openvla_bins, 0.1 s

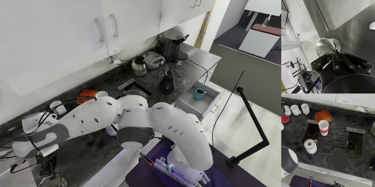R -451 426 679, 10 96 26, -21 -24 95, 9. Camera 862, 0 -68 -73

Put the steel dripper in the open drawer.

144 117 130 128 128 128 0
